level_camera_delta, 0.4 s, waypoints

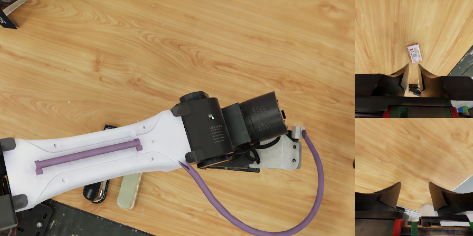R 358 677 44, -5 94 33, 99 0 17, 82. L 71 689 62, 32 95 -4, -9 -1 -100, 27. Camera 759, 0 99 17, 100 0 0

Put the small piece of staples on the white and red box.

R500500500500500500501 L432413530501501499501
